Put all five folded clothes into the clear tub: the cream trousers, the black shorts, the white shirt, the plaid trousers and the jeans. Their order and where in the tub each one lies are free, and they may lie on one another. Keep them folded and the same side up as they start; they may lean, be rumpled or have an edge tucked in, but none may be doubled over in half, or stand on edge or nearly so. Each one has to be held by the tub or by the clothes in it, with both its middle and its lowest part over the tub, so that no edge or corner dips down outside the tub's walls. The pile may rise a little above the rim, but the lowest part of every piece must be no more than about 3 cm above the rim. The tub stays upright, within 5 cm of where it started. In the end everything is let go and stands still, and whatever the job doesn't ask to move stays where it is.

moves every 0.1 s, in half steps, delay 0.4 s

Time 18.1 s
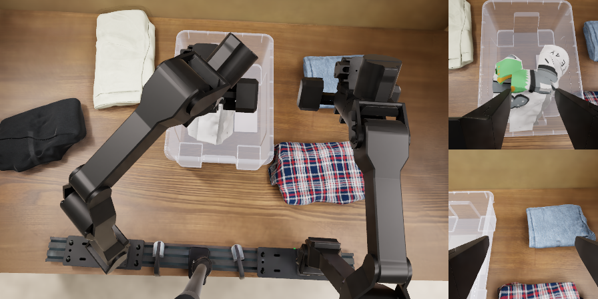C571 R562654342505566575600501493086 L494651334507586550600495493039

hold
hold
hold
hold
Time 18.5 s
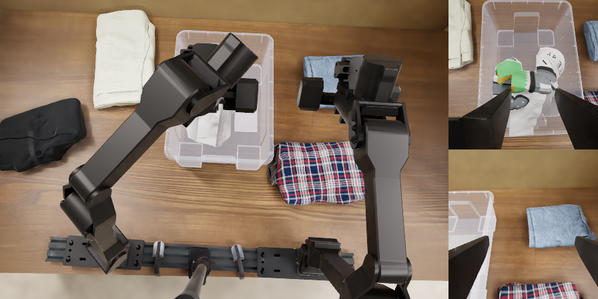C571 R562654342505566575600501493086 L494651334507586550600495493039

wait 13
L500514500
L502524500498498500500
L500532498496498502500
L500530498
L500530496496498502500
L500530498
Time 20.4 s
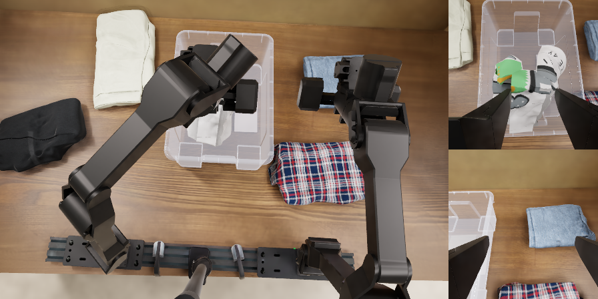C571 R562654342505566575600501493086 L494653334507586550600496494039

L498530498496500500500
L500524498
L500522498496500502500
L500524498496498502500
